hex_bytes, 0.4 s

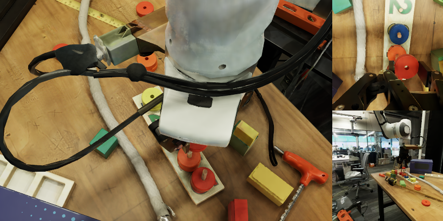R 52 467 203, 1 100 0, 85 -1 53, 35. Camera 560, 2 88 47, 100 -2 0

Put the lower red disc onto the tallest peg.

7097FE8097F47FC7FEC90
